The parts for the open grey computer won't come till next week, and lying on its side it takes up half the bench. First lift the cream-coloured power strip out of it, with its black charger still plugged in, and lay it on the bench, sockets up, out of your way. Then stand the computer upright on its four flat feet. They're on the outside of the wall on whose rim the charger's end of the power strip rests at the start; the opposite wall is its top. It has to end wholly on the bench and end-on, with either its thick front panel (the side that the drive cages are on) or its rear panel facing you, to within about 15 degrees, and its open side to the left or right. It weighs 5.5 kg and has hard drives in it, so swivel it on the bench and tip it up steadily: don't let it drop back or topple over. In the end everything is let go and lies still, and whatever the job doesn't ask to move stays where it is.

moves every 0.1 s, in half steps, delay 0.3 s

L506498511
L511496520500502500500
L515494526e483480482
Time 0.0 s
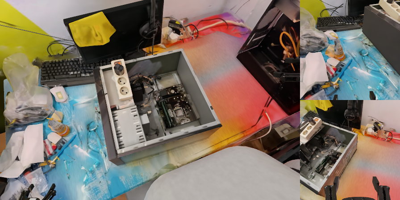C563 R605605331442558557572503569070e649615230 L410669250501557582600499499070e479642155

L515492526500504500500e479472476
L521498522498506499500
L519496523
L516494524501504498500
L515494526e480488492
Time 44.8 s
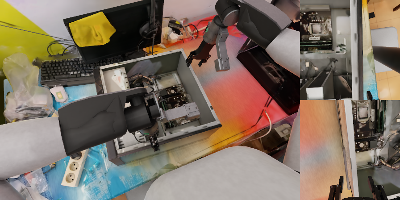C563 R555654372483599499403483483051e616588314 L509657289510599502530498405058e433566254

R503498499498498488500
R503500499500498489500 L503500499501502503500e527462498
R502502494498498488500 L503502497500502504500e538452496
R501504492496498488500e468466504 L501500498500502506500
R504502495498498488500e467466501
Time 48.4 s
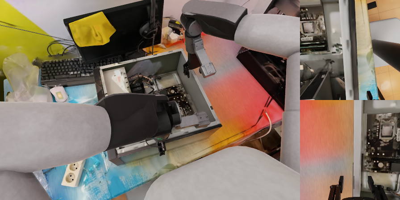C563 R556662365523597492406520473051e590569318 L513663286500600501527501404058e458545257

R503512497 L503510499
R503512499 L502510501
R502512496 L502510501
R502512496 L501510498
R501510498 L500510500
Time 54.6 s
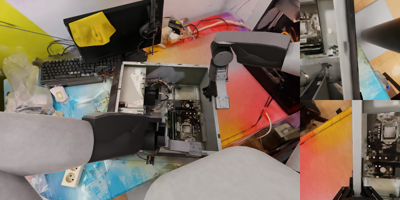C563 R575670335518597485402519509009e624573306 L506672277500600499490499400017e449551257

R511498468499512497492 L477490534509512499490
R510498465499512497491 L474490537509512499490
R510498472499510497492 L476490538508510501490
R506498470498512499491 L474490541508510501490e479502487
R504498469496514498492 L471490544508512501490e476506486
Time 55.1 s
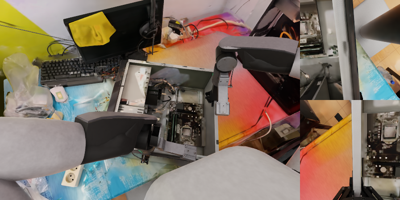C563 R576670328517597483404520519010e628573303 L502672278500600499480499402018e447550254

R503498467497514497492 L472490547509510499490
R503498467499514497492 L473490545509510499490
R501498470498510499491 L475490544511510500490
R500498470498510499491 L474490548511510500490e475512487
R497498466496512498491 L471490549508510501490e469518487
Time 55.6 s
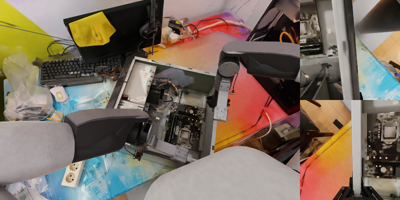C563 R576670322515597481407520531010e631574300 L496672280500600499468499405018e443550252

R497498466496514498492 L473490549509510499490
R500500500500500500491 L500500500500500500490
R500500500500500500491 L500500500500500500490
L508498501499512497490
L508500501
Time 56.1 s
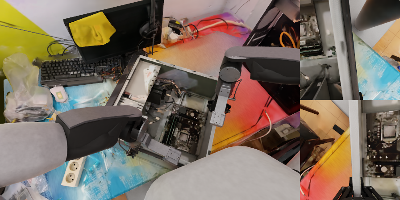C563 R576670316513597480410520539010e633575298 L493672282500600499461499408018e442550250

L508500501
L508498501
L508498501
R500494504 L508494508
R498490504 L508488512503500497490
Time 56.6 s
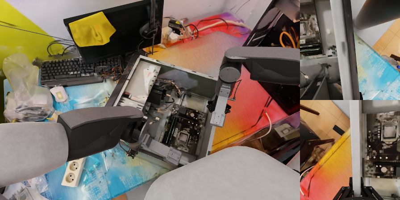C563 R576670316513597479411521540010e633575298 L493672282499600498459498409018e442550250

R498488506 L508484516506500496490e482510492
R498488506 L507482520508500497490e476514490
R500492504 L507484525506502496490
R500496504 L506484528505502498490
R498498506500500500491 L501484533507502499490
R498500506500502500491 L498486540509502499490e484514496
R498500506 L497486544509504499490e480518496
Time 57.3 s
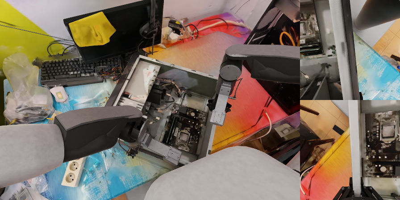C563 R575668317513597480411520540010e633573298 L493671282500600498459498409018e439552250

R497500503501504498491 L497486544510502498490
R494500498499506497491 L492484546510504498490
R493500495498506499491 L488484551510506498490
R495500496e501510503 L492484546509504499490e485512494
R494500489498504499491e504512502 L489484547509506499490e483516495
